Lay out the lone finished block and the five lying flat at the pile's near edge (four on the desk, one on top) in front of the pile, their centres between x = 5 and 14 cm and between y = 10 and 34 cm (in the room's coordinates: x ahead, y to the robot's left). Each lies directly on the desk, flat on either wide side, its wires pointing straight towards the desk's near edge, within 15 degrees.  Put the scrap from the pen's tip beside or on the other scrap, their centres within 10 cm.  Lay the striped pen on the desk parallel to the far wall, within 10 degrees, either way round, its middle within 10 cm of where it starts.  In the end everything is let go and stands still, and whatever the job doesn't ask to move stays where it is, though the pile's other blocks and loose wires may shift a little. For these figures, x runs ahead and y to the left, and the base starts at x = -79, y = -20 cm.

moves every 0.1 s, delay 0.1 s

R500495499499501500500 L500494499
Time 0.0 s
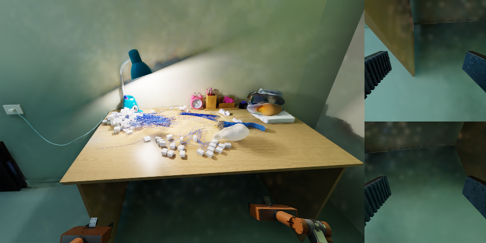C528 R594693387497567574600503501088e602657256 L406705369500566576600500500088e401660235 E500528

R501489498497501499500 L500489499498500500500
R500477497494501499500 L500478498497501500500
R499466496492502499500 L500468497496501501500
R499458498490500499500 L500460498495501501500
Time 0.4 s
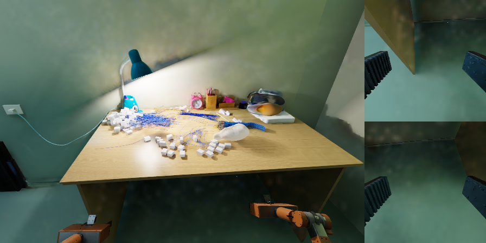C528 R594688385500574567600501499088e601656260 L405698368500569573600500501088e399660237 E500528

R499452500488498499500 L501455498494501500500
R499449501488497499500 L500453499492502500460
R499447503488495500500 L500452500490504501460
R500449502490495500500 L499449502489505501460
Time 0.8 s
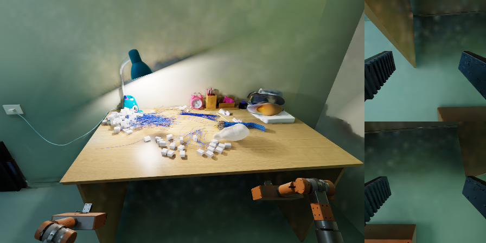C528 R593669383498586552600500503088e601649279 L405680366501578563600499499072e395657250 E500528

R500450500493496500500 L499449504488506501466
R498452497495497500500 L498451504489508502478
R497454495497497500500 L498450505490509502491
R496456493499497500500 L499454505491512502500
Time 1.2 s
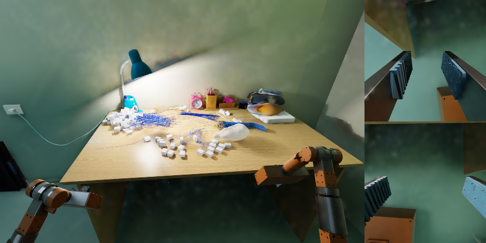C528 R592650381496591541600501509088e602637296 L406660365507588546599499487035e389648275 E500528

R496456492500498500500 L499456507493515502500
R496456492499497500500 L498458506494515503500
R496455492499497500500 L498460506494516503500
R496456492499498500500 L498463507494517504500
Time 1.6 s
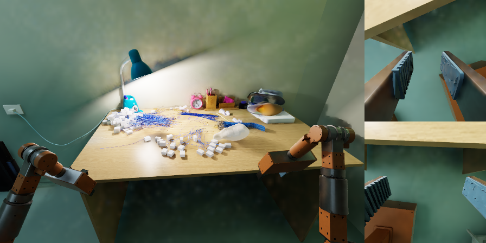C528 R589632377494592538599501514088e602628306 L406642366513594533594499465033e385634294 E500528

R496456492500497500500 L498466508495516504500
R497468495 L498479507496511503500
R499480498500499500500 L498491505497507502500
R500485497 L498494504497507502500
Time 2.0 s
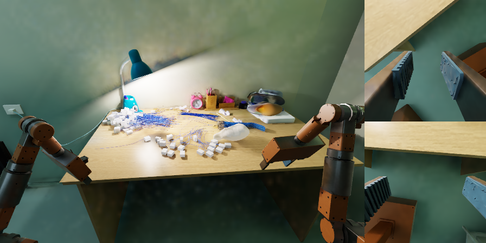C528 R588617375493592538598501518088e602618314 L406632369515596523585500447033e382621306 E500528

R500485497 L498494504498507503500
R500486498500499500500 L498495504498506502500
R500487498 L498496507496510503500
R499487497e495490506 L497496511495515505500
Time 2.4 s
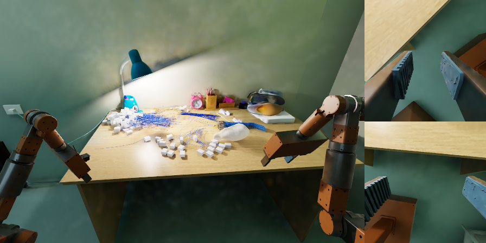C528 R587612373492593537598501519088e602614317 L406630370514597518579499439033e381617309 E500528

R500492499e494494504 L497497507497509504500
R501497500 L497497506497508504500
L498497508496512505500
L497496508498509504500
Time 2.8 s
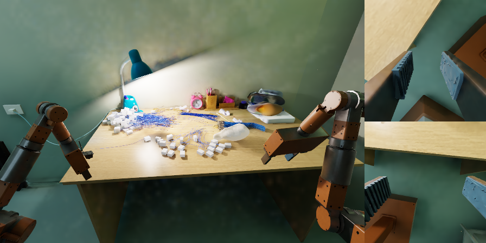C528 R586609373492593537598501520088e600612318 L406629374510599508565500424033e380609314 E500528

L497497507498508504500
L497498507497510504500
L498497507497509504500
L498498504498506503500
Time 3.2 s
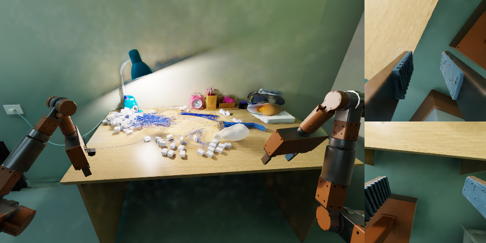C528 R586609373492593537598501520088e600612318 L405628376506600504554500416033e380603317 E500528

L498498504499507502500
L497499505499508503500
L497498505499508503500
L498498504499508502500
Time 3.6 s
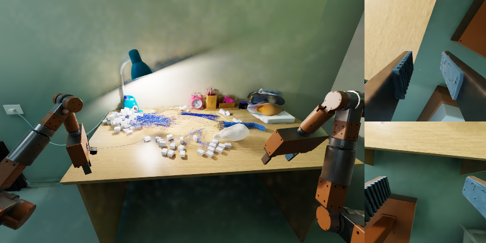C528 R587609373492593537598501519088e600612318 L405627379502600501543500410033e381598319 E500528

Re494499501 L498499504500508501500
Re493499501 L497499504500509501500
L497499503500510501500
L498499503500508501500
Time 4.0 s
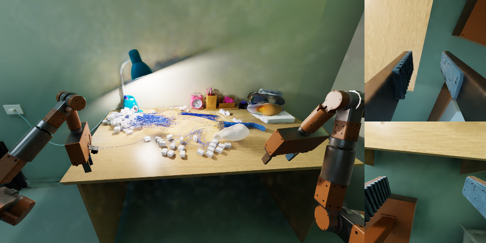C528 R587609373492593537598501519088e599612318 L405626381501600500529500404033e381595320 E500528

L498499503500508501500e503498502
L497499503500510501500e502498502
L498499503500511500500
L498499502500507500500
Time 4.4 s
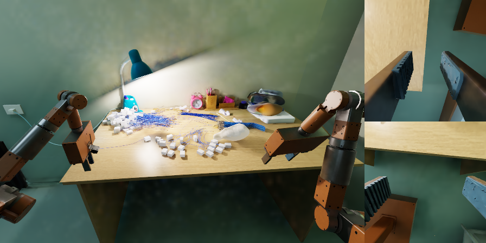C528 R587609373492593537598501519088e599612318 L405626382501600500514500401033e381594321 E500528

L497500502500507501500
L497500504500510501500
L497499503500508500500
L497499502500506500500
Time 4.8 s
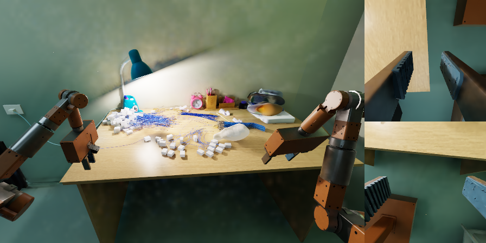C528 R587609373492593537598501519088e599612318 L405625383501600501501501400033e380592321 E500528

L497500502499505501500e504500501
L498500501e505501501
Re495499501
Re495499501 L498500500
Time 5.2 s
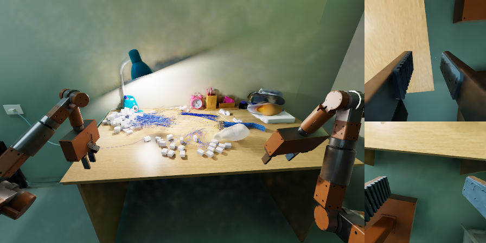C528 R587609373492593537598501519088e598612318 L405625384500600500495500400033e381592322 E500528

L497500500
L498500500
L499500500
hold
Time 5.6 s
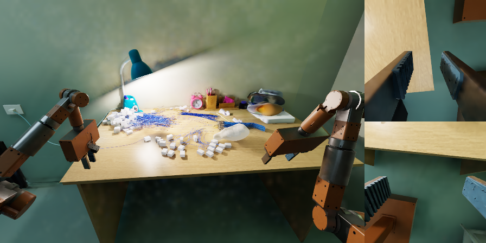C528 R587609373492593537598501519088e598612318 L405625384500600500495500400033e381591322 E500528

B504498500
B509496502
B514495504
B517493505
B517493504
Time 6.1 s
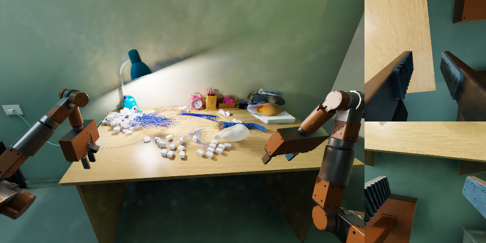C528 R587609373492593537598501519088e597612319 L405625385500600500495500400033e381591322 E500528

B517492505
B517492505
B517492505
B518492505
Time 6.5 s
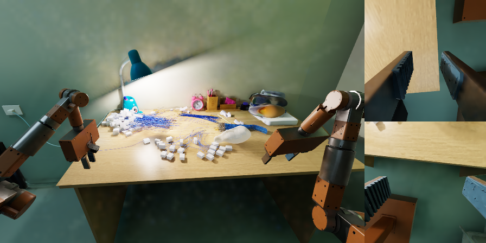C528 R587605379492593537598501520088e598609324 L405621390500600500495500400033e382588328 E500528

B518493506
B518493506
B517493506
B517492506
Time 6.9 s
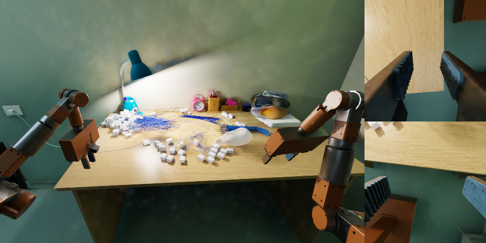C528 R586609372492593537598501519088e596613317 L404626384500600500494500400033e380592322 E500528

B517492505
B517492505
B517492505
B517493505
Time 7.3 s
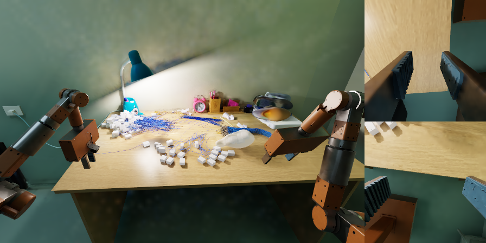C527 R589602378492593537598501519088e599606323 L407618390500600500494500400033e383585328 E500528

B517493506
B517493506
B518492506
B518492506
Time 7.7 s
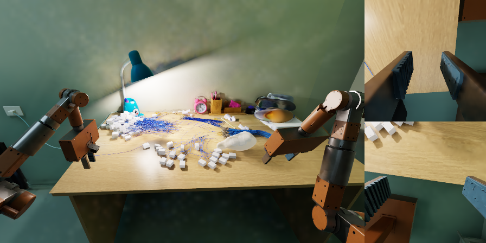C528 R585605379492593537598501518088e595609324 L403621392500600500494500400033e379588330 E500528

B518492506
B517492505
B517492505
B517493505
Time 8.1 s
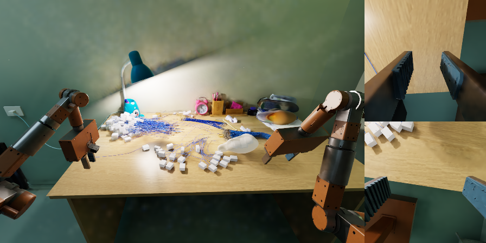C528 R585607378492593537598501519088e596610324 L403623390500600500495500400033e380589328 E500528

B517493506
B517493506
B517492506
B517492505
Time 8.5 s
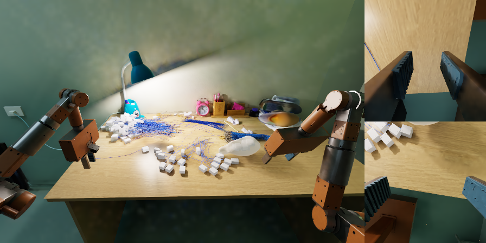C528 R587607377492593537598501519088e598611323 L405624390500600500494500400033e382590328 E500528

B518492505
B518492505
B518492505
B517492506
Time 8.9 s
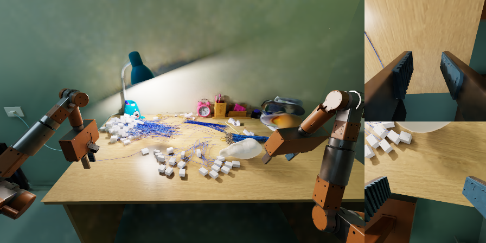C529 R588608375492593537598501519088e598612321 L406624387500600500495500400033e382591325 E500528

B517493506
B517493506
B517493506
B517492505
